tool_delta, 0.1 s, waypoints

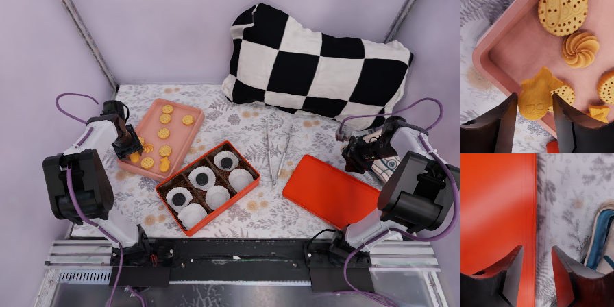R 402 783 411, -41 86 29, 55 -2 84, 34. L -370 784 462, -18 93 32, 87 0 49, 36. Camera 857, -2 86 51, 100 2 0

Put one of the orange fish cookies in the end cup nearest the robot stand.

R500499500500500501499 L482509457499501500493
